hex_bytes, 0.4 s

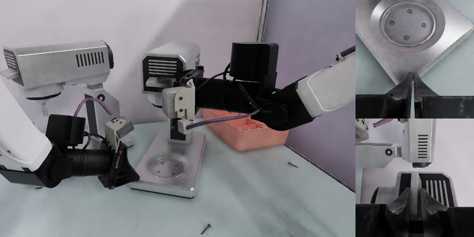R -31 117 470, -95 2 32, -3 -100 -3, 14. L -99 350 468, 74 34 57, 62 -4 -78, 0. Camera 399, 1 38 92, 100 -2 0

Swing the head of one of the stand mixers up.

6C49D086083D80BA46FFF7FF803804800800800FFF
